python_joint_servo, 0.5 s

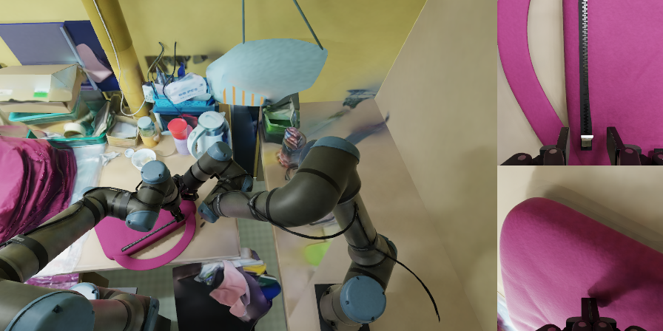R joints -34 -126 -100 -14 120 99, 401 202 74, -17 60 -78, -62 -68 -39, 0. L joints -101 -82 -136 -51 88 -134, 320 189 88, 1 0 -100, 84 54 0, 37. Camera -119 -44 1094, 55 -3 -84, -2 -100 3
right.servo_j([-0.588, -2.207, -1.753, -0.249, 2.087, 1.731])
right.gripper.move(0.000)
left.servo_j([-1.770, -1.439, -2.367, -0.897, 1.543, -2.338])
left.gripper.move(0.037)

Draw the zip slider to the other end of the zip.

right.servo_j([-0.590, -2.217, -1.755, -0.239, 2.089, 1.730])
left.servo_j([-1.771, -1.454, -2.379, -0.874, 1.543, -2.339])
left.gripper.move(0.036)
